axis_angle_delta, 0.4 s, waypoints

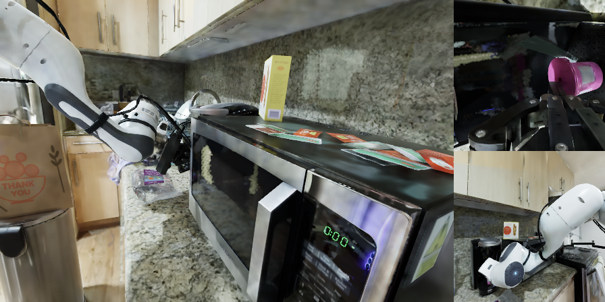R 821 119 94, 85 -33 -40, -38 14 -92, 0. Camera 315 -465 366, 70 66 -28, 70 -71 7

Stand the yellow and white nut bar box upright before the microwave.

position: -7.1 1.5 6.0; rotation: 0.91 0.30 -0.30 5.8; gripper: 1.5
